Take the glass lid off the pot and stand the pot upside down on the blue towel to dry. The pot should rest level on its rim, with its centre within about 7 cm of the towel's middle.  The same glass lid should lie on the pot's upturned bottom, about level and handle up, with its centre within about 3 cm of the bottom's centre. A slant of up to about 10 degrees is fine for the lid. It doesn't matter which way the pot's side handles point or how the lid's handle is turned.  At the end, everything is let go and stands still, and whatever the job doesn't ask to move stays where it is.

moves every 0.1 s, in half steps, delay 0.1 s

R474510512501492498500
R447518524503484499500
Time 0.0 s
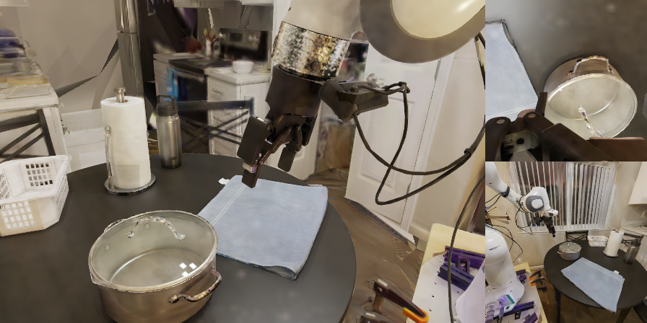C524 R513560359476597507437490423089e636459327

R444518525503484499500
R428522536503480497500
R416526544504476495500
R405526551504472495500
R398530555504470495500
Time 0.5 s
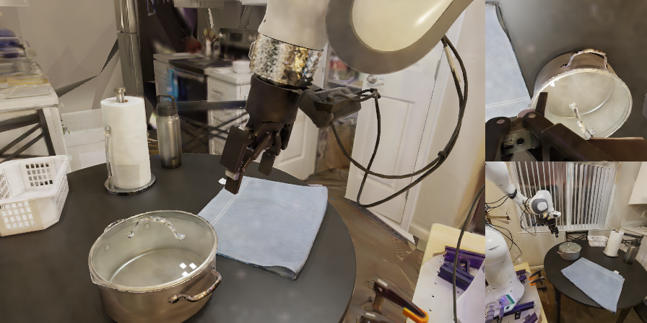C524 R505563362476597506445492417089e627456331

R393534555504470495500
R391534555504470495500
R391538555503470497500
R393538555505470498500
R396540554505470498500
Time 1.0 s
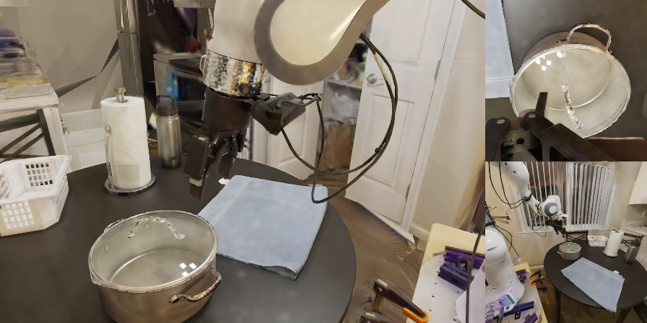C524 R489569369478598503460494408089e607454341

R396544552505468498500
R399546551505468498500
R403544550505470498500
R423534543505478498500
R431532537504480499500
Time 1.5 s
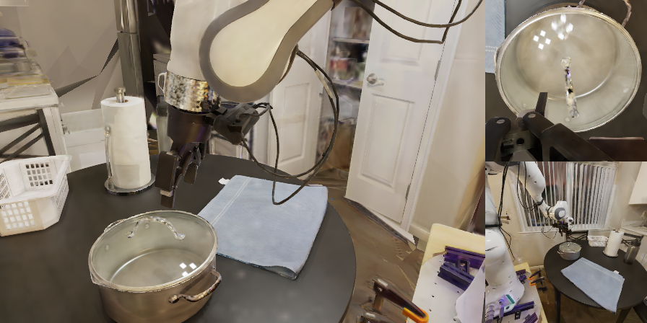C524 R474577376480598502476497403089e589458351

R442526532504482499500
R449522531504484499500
R456518529504486499500
R462516529504486499500
R467514526504488499500
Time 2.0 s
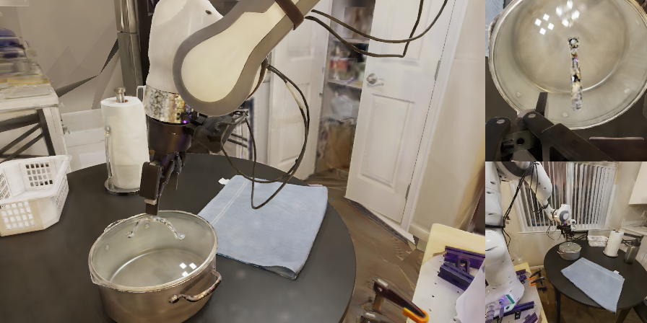C524 R465583379481598501485498401089e580462356

R472510524502490501500
R473510522502490501500
R475508523503490499500
R476508521504490499500
R481504519504492499500
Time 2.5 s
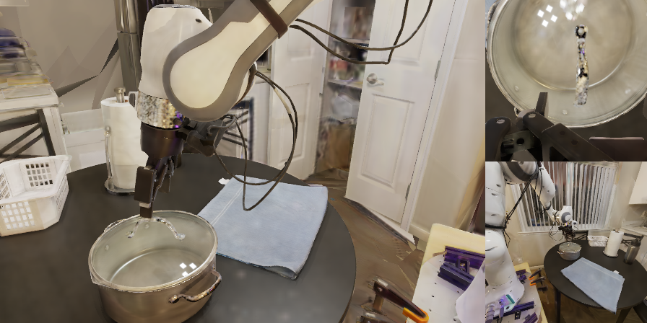C524 R462585381481598501489499401089e576465358

R486502516503494499500
R491498514
R493496514
R495496513
R495496513
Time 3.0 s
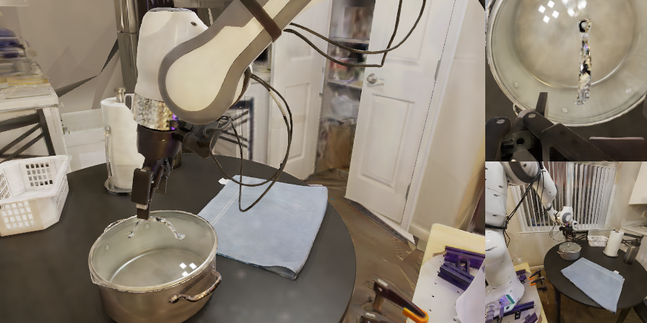C524 R461586381481598501491499400089e574466359

R498498512
R499500508
R501500504
hold
hold
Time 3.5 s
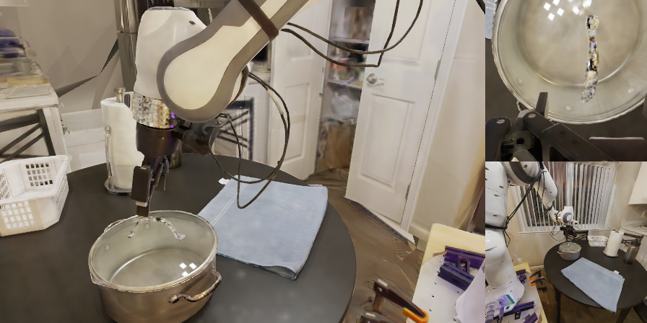C524 R460585383481598501492500400089e574466360

hold
hold
hold
R501518498500500500460
R499532497500500500460
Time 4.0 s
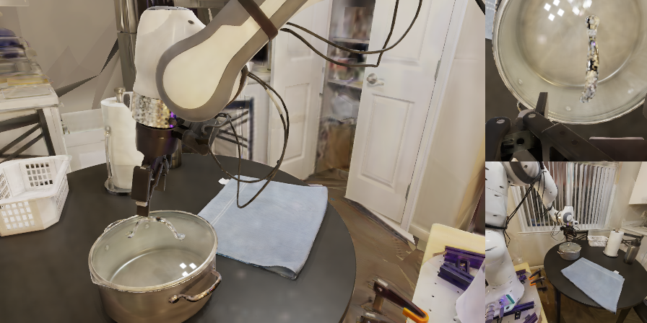C524 R460585383482598501492500400086e573466360

R498544499499500502460
R494544500501502503469
R489540500501502504478
R489532502502502505487
R487524500502504507500
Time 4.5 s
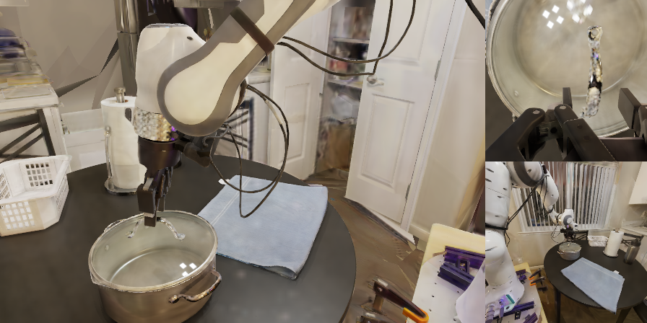C524 R461592383484599500493499400047e571468361

R485520499502504507500
R485518499502504507500
R485520499502504507500
R487516500502504507500
R487510500502504507500
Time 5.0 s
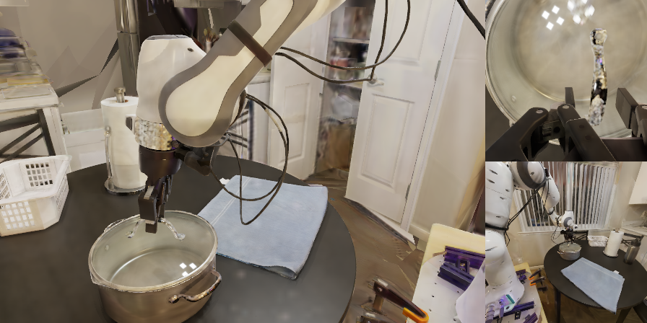C524 R461596383484599500494499400045e569470362

R487504500502504507500
R487500500502504507500
R488500498502504507500
R488500498502504505500
R492502497501504504500
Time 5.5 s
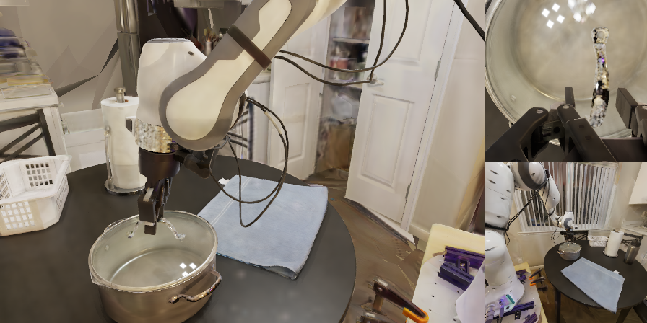C524 R460596383482598501494500400045e569470363

R496502499
hold
hold
R504500499
R505500498
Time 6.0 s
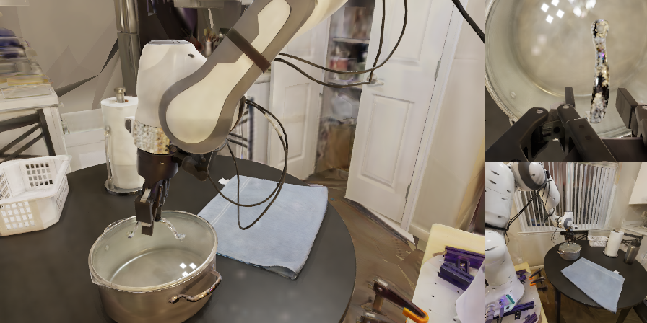C524 R459597383481598501492500400045e568470362

R505500498
R505500498
R503500497
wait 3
R503498499500500500460
R503496499500500500460
R502496501500500500460
R502496501500500500467
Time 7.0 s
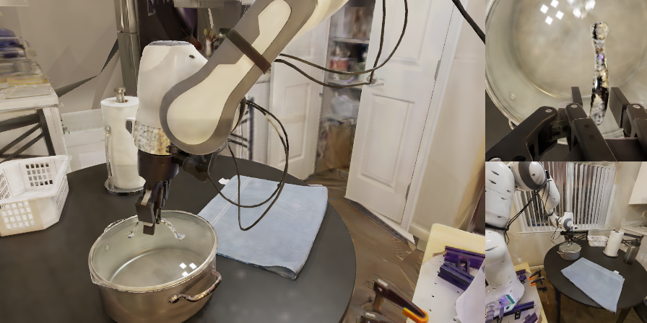C524 R459597383481598501492500400024e568470362

R502496501500500500476
R502496501500500500485
R502496501500500500485
R502496501500500500485
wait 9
R497492501
R497486501
R497476501
R497464501
R495442513500502500490
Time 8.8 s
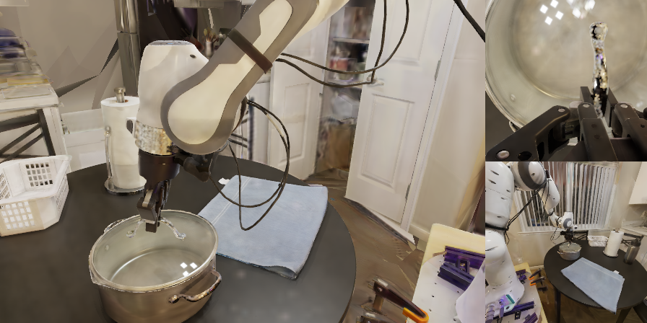C524 R459597383481598501492500400016e569470362

R494422523500504500490
R486428550499506497490
R478442573498506499490
R470460583498506499490
R465480592
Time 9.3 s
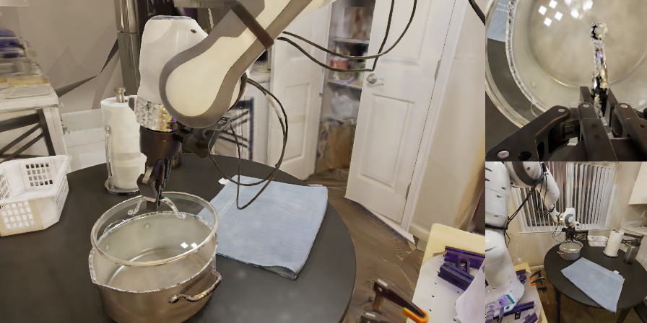C524 R459587390481598503488501401016e572468362

R460492594496502499490
R452500593
R447504596496500499490
R444506597496500499490
R444506597
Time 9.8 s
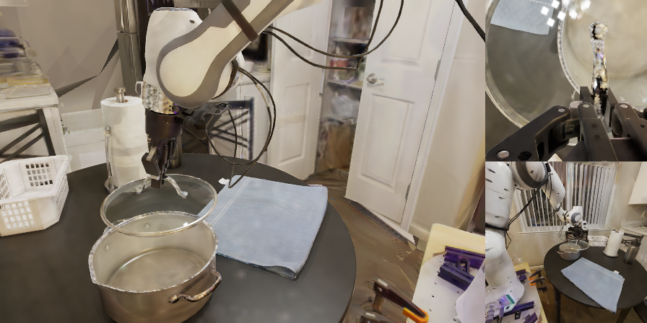C524 R458585407481598505483501401016e570470367

R443504599496500499490
R445504601
R445504601496500501490
R445506601496500501490
R445506601496500501490
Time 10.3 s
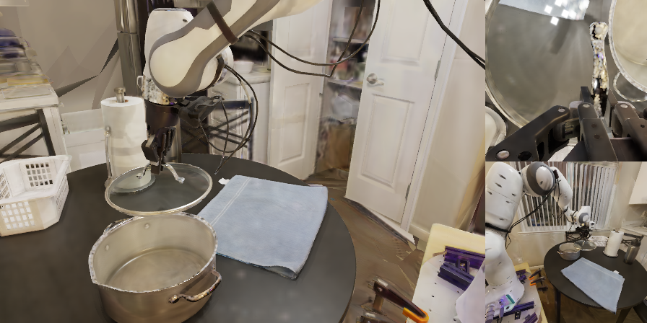C524 R453585425481598505480502402016e566477374

R445508601496500499490
R445514601496500499490
R445522601496502501490
R447528596
R452552581
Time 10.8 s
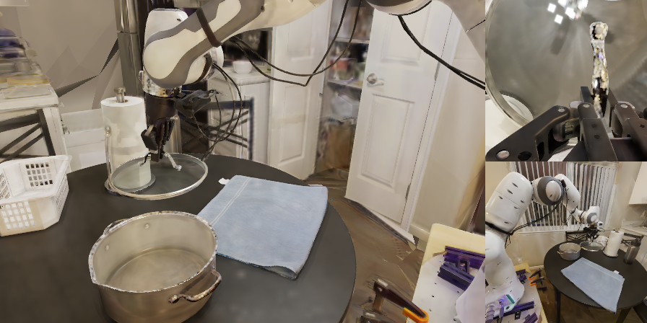C524 R448585443482598506476502403016e560487382

R457576565
R461584550
R468596531
R470600519
R474602514
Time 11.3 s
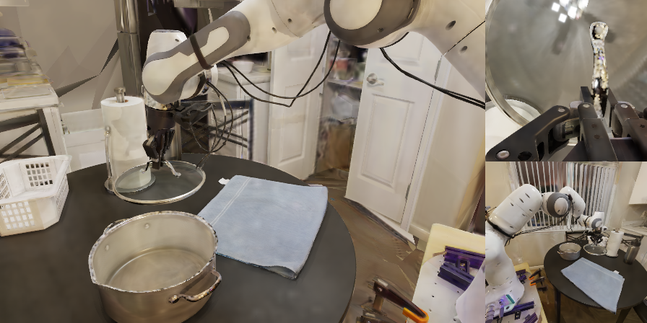C524 R446599452483598504475500403016e555500388

R473596511
R473588511
R473574511
R473562511
R473550511
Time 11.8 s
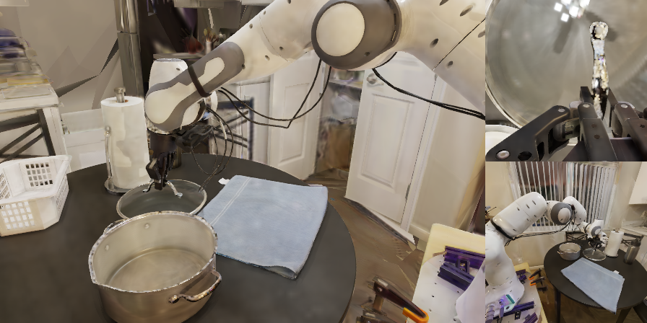C524 R446612452483599503475499403016e552508390

R475542510
R475534510
R478530509
R478530509
R478526509
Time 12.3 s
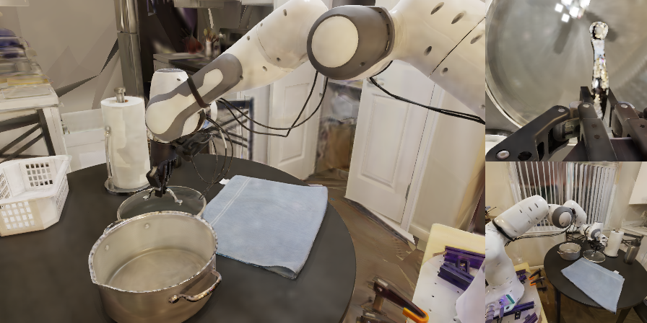C524 R445618452483599503475499403016e551512391

R478526507
R480526508
R480526508
R480526508
R480522508
